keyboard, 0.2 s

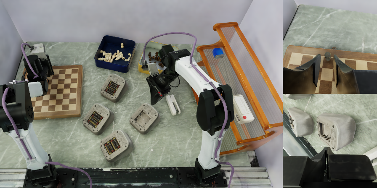R 90 843 472, -54 82 -18, 60 53 60, 0. L -421 890 684, -19 35 92, 98 0 20, 28. Camera 968, 4 86 51, 100 -5 0

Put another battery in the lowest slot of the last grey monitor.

L> x28
